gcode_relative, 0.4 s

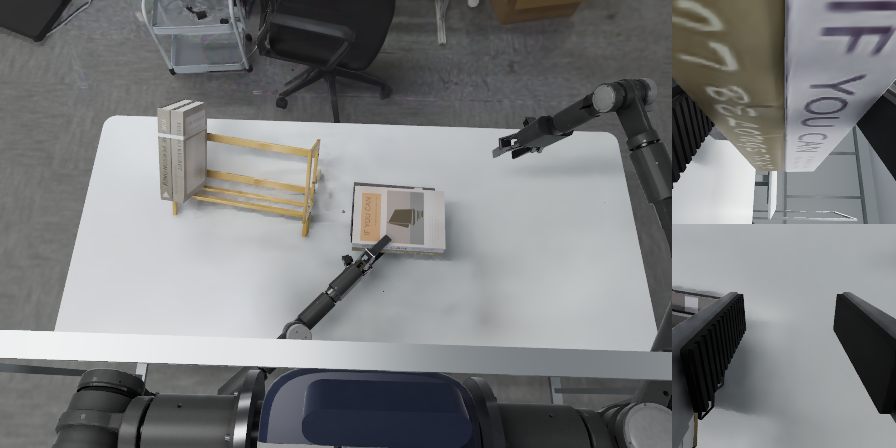R 655 -391 220, 16 22 -96, 9 -98 -20, 48. L 433 -87 114, 72 -69 -1, 2 1 100, 63. Camera 62 51 1269, 34 0 -94, 3 -100 1

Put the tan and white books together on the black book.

T1 G91 G1 X0.0 Y0.0 Z0.0 A0.0 B0.0 C0.0 S50.0
T2 G91 G1 X2.4 Y3.7 Z-10.7 A0.0 B0.2 C0.0 S59.8
